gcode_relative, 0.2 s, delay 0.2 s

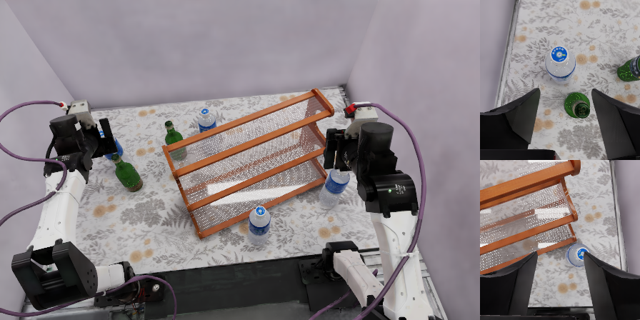R 231 -305 317, 87 -1 -50, -1 -100 0, 60. L 388 364 236, 84 13 -53, 15 -99 0, 70. Camera -179 -27 953, 54 -3 -84, -9 -100 -2

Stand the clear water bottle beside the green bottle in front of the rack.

T1 G91 G1 X0.0 Y0.0 Z0.0 A0.0 B0.0 C0.0 S59.8
T2 G91 G1 X18.3 Y4.8 Z-10.5 A0.0 B0.2 C0.0 S70.0
